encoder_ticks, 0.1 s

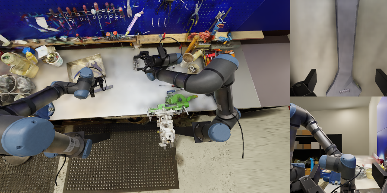R joints -50 -135 -88 68 148 21, 453 -14 361, -19 96 22, 98 19 1, 81. L joints -100 -104 -125 -48 105 64, 408 384 29, -7 28 -96, -97 -25 0, 88. Camera 68 -29 995, 26 -4 -96, -8 -100 2
1481,514,1048,2823,3737,2282,81,909,866,623,1505,3242,2775,88

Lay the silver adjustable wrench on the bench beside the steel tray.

1481,514,1048,2823,3737,2282,80,899,922,664,1406,3241,2765,88
